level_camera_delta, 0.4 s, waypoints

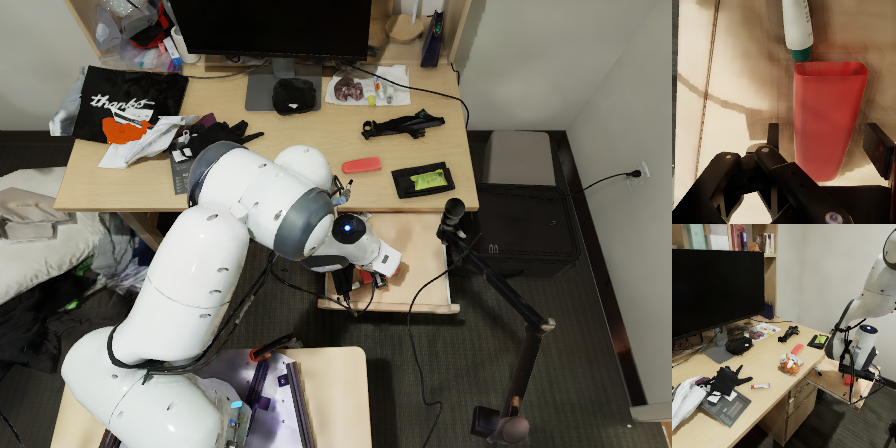R 120 1134 426, 28 96 8, -26 -1 97, 64. Camera 1080, 0 89 45, 100 0 0

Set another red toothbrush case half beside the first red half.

R499499500500499500501
